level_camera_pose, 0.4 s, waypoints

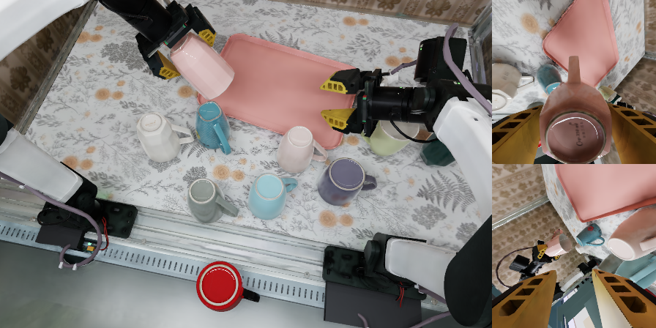R 149 503 356, -83 42 37, 17 81 -55, 45. L -104 482 443, 49 87 7, 77 -47 43, 76. Camera 701, 0 91 41, 100 0 0
R537626339417542537517581445045 L474621361549587507577453543076

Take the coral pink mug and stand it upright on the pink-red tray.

R531617338409515539500593464046 L486609356580560499552432552035
